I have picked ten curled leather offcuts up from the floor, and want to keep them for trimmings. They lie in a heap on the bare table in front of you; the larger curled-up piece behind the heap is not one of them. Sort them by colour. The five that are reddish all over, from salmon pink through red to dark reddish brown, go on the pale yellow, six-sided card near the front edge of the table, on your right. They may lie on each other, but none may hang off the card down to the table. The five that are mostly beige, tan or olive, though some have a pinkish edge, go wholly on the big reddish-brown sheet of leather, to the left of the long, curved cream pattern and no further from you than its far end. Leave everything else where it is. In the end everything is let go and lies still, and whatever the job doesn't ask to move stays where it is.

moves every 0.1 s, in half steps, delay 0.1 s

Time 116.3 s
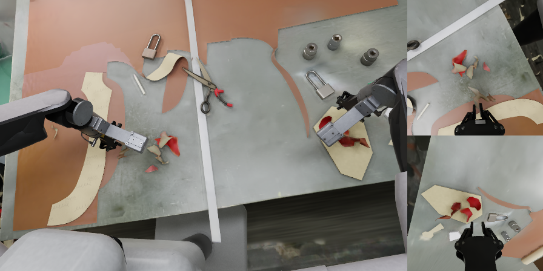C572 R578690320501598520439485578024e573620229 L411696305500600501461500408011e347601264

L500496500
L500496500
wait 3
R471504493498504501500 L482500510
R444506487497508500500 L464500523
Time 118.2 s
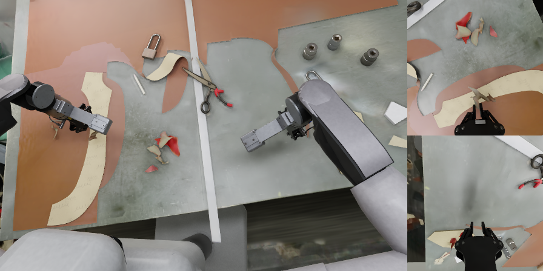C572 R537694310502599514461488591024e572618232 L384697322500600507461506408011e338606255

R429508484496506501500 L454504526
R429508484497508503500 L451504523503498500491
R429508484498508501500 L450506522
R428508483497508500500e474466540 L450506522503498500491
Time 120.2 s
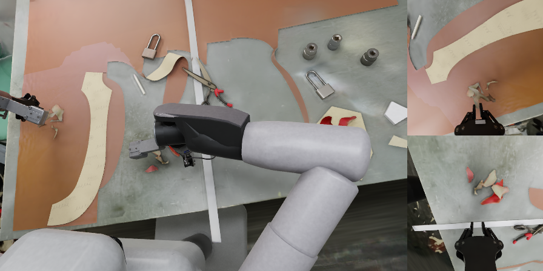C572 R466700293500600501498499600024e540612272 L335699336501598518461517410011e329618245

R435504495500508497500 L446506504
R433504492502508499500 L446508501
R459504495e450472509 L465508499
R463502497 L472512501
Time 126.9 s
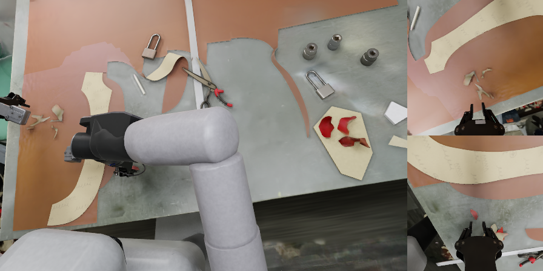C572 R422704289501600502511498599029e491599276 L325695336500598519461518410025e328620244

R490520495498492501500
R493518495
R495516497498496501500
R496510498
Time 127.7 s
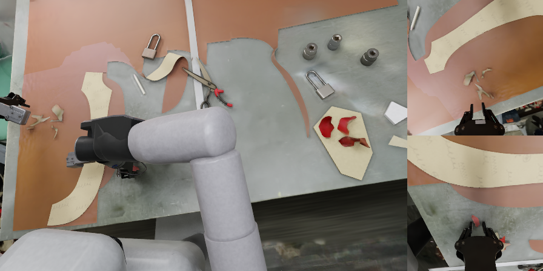C572 R420709288500600501505499600029e490606279 L325695336500598519461518410025e328620244

hold
hold
hold
R499504498500500500471
R499508498500500500471
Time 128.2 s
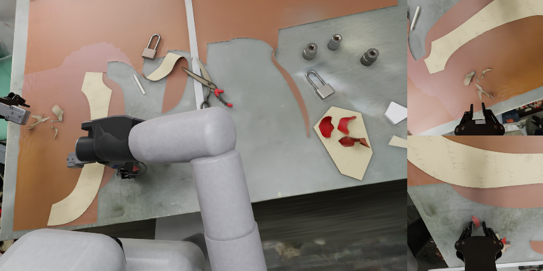C572 R420710288500600501505499600024e490607279 L325695336500598519461518410025e328620244

R500506500499500498482
R500506500500500500491
R500506500500500500491
R500506500500498500491
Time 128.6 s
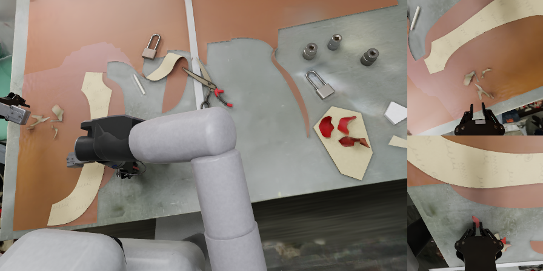C572 R420710288500600500505500600010e490607280 L325695336500598519461518410025e328620244

R500498500
R500492500
R500486500
R503482500502500499495
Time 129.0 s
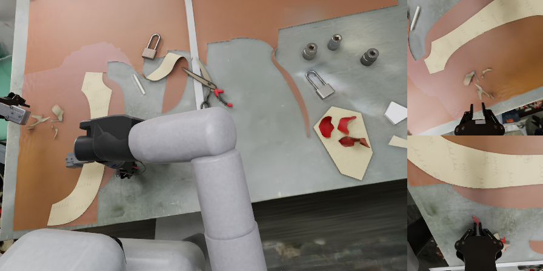C572 R419709288500600500505500600005e490606279 L325695336500598519461518410025e328620244

R507470502e502464487
R512462505e509454482
R542452519
R567446527
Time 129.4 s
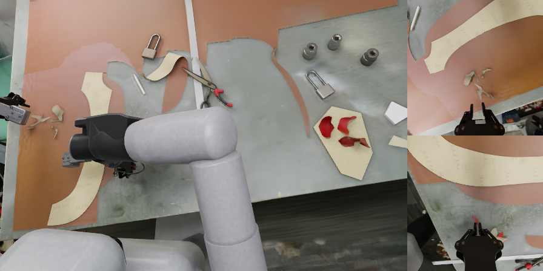C572 R421703288501600500504500600004e492601277 L325695336500598519461518410025e328620244

R585440532
R590440531e575436465
R594438533e570430453
R596436536
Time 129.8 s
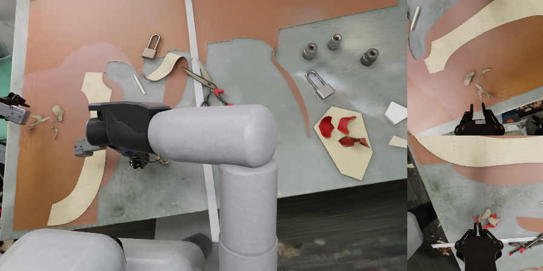C572 R437692293501600499504500600004e505592273 L325695336500598519461518410025e328620244

R559460523
R521486509
hold
hold
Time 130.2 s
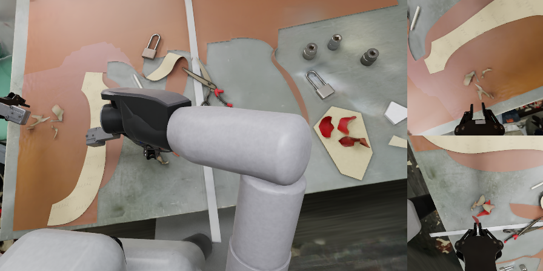C572 R447686297501600501505499600004e513585268 L325695336500598519461518410025e328620244

hold
R528498511500496500497 L519500494500504500505
R555498521504492499497 L539502488498510501506
R571496528506492498497 L548504485498516501500
R570496524504492499497e539482475 L548502485498516501500
R570496527504492499497 L548502485497514503500
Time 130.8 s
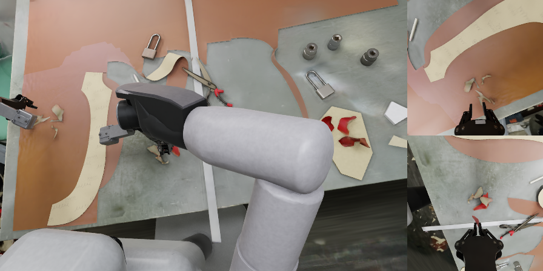C572 R457686301501600503498497600004e519583265 L333695334501598518454517413030e327620242

R571496528506492498497 L551502486497514503500
R570496527506492498497 L549504487498516501500
R569496525503492497497e561516488 L548502485498516501500
R569496525503494497497e565526490 L548502485498514501500e503486500
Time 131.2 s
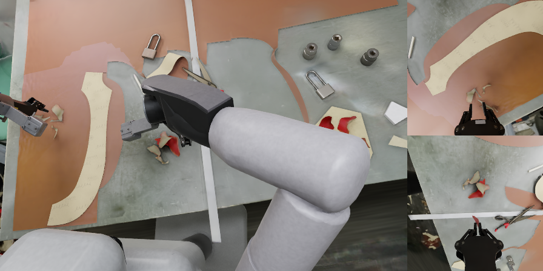C572 R471685307503600508491493599004e526582261 L343696330502599516446515417030e327620242

R563498522503494500497 L548502485497514503500e504486505
R565498521503492500497 L548502485497516503500
R570498524504492499497e560524481 L551502486498516501500
R570496527504492499497e564536482 L551504486498516501500
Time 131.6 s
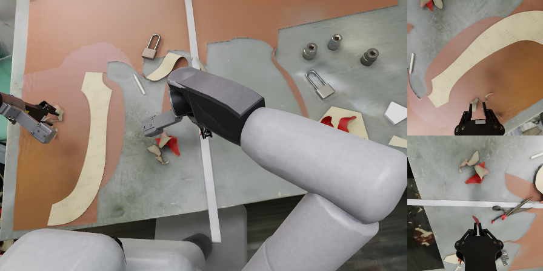C572 R485684312504599511484490598004e537585258 L352697327503599514438513423030e327618242

R562500521504492502497 L552504487498516504500
R563498522506492500497 L551502488498516504500
R571498521504492499497 L551502486497516503500
R571496521504492499497e556540476 L550504484497514503500
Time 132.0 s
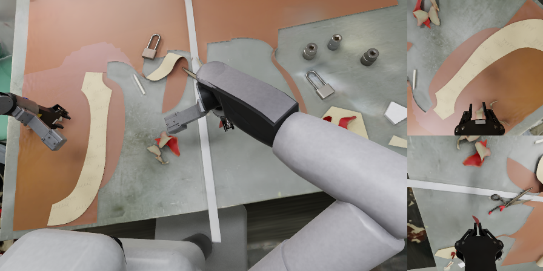C572 R498684317504599515477486596004e547590254 L362697324503599513430511429030e328617244

R572496520504494499497e559550476 L551504486498516501500
R564500514503494503497 L552506484498516501500
R569500513503492500497 L551506483497516503500
R573498512504492499497 L551506483497516503500
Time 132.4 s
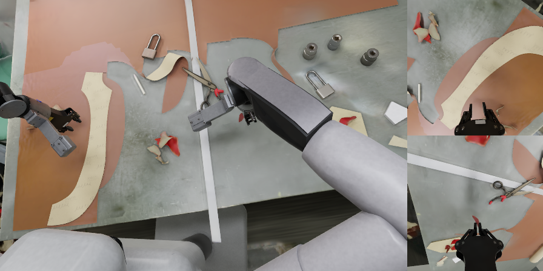C572 R512684320504598518470484594004e557597248 L371698321503599511423510437030e330616246

R574496510506494498497e547544463 L552506484497516503500
R575496505506494498497e549554461 L552506484497516503500e518478524
R568500503505492503497 L552506484497516500500e518476524
R571500500504492502497 L548504485498514501500
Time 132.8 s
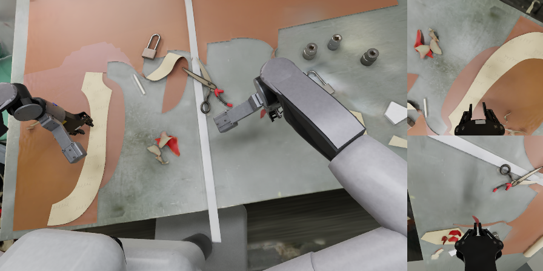C572 R526683322505597522463481591004e564604241 L381699318503600509417508445030e332613250

R575498499504494499497 L548504485497514503500
R573498496504494499497e532548457 L551504483497516503500
R573498493506492500497e531554456 L551506483497516503500
R570500490506492500497 L553506482497516503500
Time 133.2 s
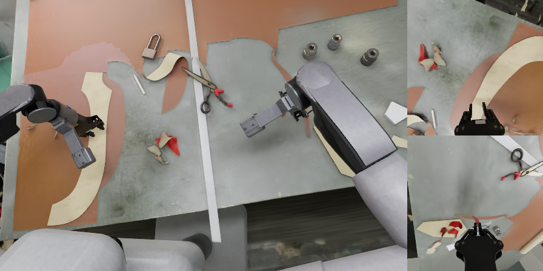C572 R541683322505597526456479587004e570611233 L391699316503600507412506453030e336610255

R573500487504494499497 L552506484498516501500
R572498489506494500497 L551506483498516501500
R573498487506492500497 L551508483496516501500e533478530
R575500486504492499497 L553506482496516501500e537476531
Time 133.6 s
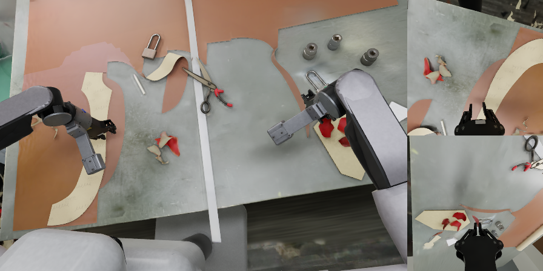C572 R555682320503595530450476583004e574619224 L401700312503600506408505462030e340608260

R573498487504494499497 L547504484498516504500
R572498486504494499497 L550504484497516503500
R573498487506492500497 L552504484498516501500
R573498487507492499497 L551506483498516501500
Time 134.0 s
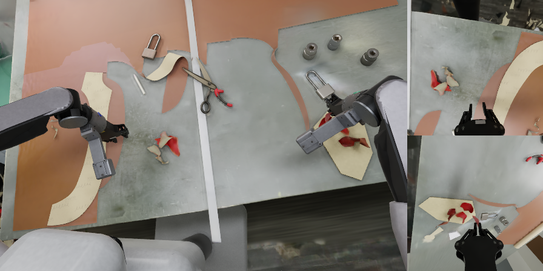C572 R569683317503595532444475579004e576625218 L410700309502600504404503472030e347604265

R575496489507494499497 L551506483497514503500
R569502489506496500497 L553506482496514501500e547478528
R570508490506496500497 L551504483497516503500e550476525
R556532492 L546502487498514504500
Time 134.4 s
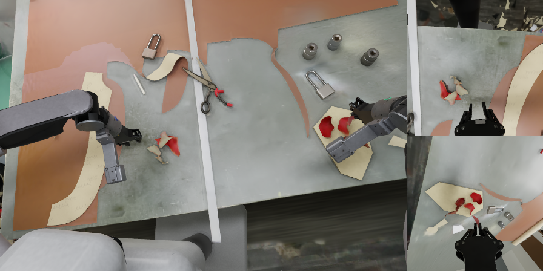C572 R583683314502593536439473574004e576629213 L420701306501600501402502481030e354602271

R546552492 L549502487498512501500
R523564491 L546502487500508500500
R512560492 L541502486e537484513
R505550496 L532502488e536482509
